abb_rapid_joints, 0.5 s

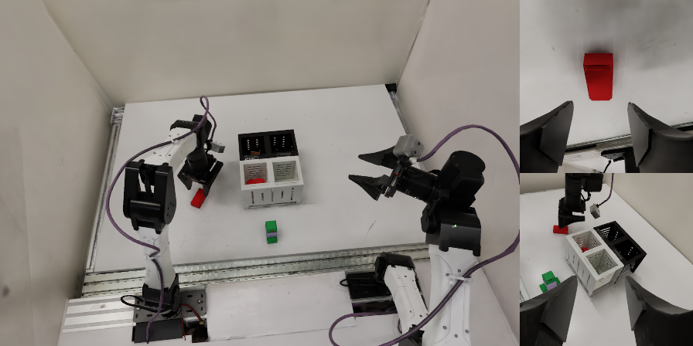R joints -15 35 58 -33 -67 -22, 183 -197 364, 61 79 -7, 78 -58 22, 51. L joints -16 118 94 -67 0 13, 344 219 63, -2 1 -100, -48 -88 0, 61. Camera -184 49 966, 53 -3 -85, -10 -100 -2
T_ROB_R: MoveAbsJ [-15.3,34.7,57.8,-33.0,-67.4,-22.0], vmax, fine, tool0;
T_ROB_R: g_MoveTo 51.0;
T_ROB_L: MoveAbsJ [-15.6,118.2,93.7,-66.9,-0.3,12.8], vmax, fine, tool0;
T_ROB_L: g_MoveTo 60.9;

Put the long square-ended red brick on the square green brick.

T_ROB_R: g_MoveTo 52.1;
T_ROB_L: MoveAbsJ [-15.4,118.1,89.7,-62.7,-0.4,12.6], vmax, fine, tool0;
T_ROB_L: g_MoveTo 62.0;
